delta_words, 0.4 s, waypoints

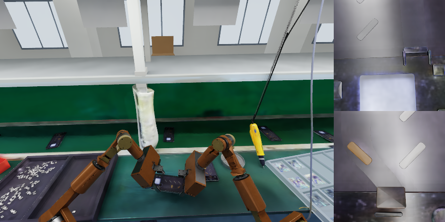R 62 597 384, -41 91 7, 15 0 99, 79. L -40 587 400, 50 86 -10, -19 0 -98, 82. Base. Camera 660, -1 48 88, 100 2 0

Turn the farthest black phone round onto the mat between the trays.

R right 0 close 41 L left 31 up 29 away 12 ccw 3 open 2 B500500499
